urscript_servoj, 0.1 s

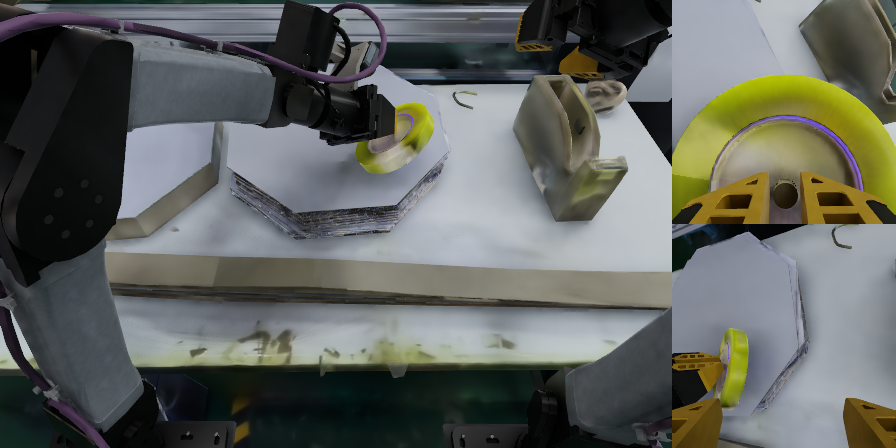R joints -13 90 95 -63 -26 3, 386 -242 272, 56 33 -76, -2 -91 -41, 59. L joints -27 107 73 -6 29 -22, 412 -65 139, 38 -73 -56, -45 -68 58, 11. Camera -81 0 551, 61 1 -80, 1 -100 0
servoj([-0.2244, 1.5774, 1.6647, -1.0951, -0.4592, 0.0589]) # right
rq_move(94) # right
servoj([-0.4643, 1.8688, 1.2704, -0.1013, 0.5064, -0.3905]) # left
rq_move(225) # left

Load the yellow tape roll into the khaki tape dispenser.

servoj([-0.1523, 1.5269, 1.5534, -0.9646, -0.5053, 0.2452]) # right
rq_move(97) # right
servoj([-0.4199, 1.8044, 1.2301, 0.0250, 0.5774, -0.4450]) # left
rq_move(255) # left
